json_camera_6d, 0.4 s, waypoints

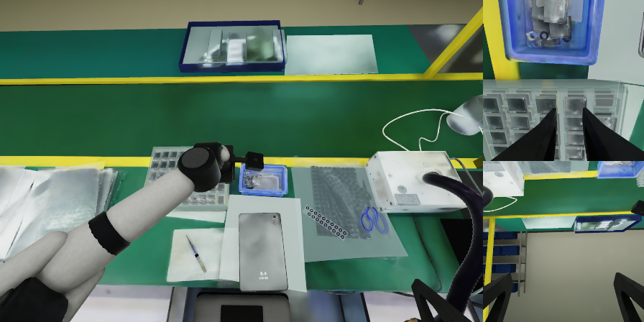R 243 146 224, 6 -41 91, -100 -5 4, 89. L -43 44 601, 13 42 90, -1 90 -43, 22. Camera 652, -3 -47 -88
{"right": {"position": [0.243, 0.146, 0.224], "rotation": [-0.028, 0.912, 0.409, -0.998, -0.048, 0.039], "gripper": 0.089}, "left": {"position": [-0.043, 0.044, 0.601], "rotation": [0.992, -0.047, -0.121, -0.010, 0.905, -0.426], "gripper": 0.022}}

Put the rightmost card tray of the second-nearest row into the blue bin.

{"right": {"position": [0.243, 0.146, 0.224], "rotation": [-0.028, 0.912, 0.409, -0.998, -0.048, 0.039], "gripper": 0.089}, "left": {"position": [-0.065, 0.055, 0.607], "rotation": [0.994, -0.047, -0.098, -0.005, 0.882, -0.470], "gripper": 0.021}}
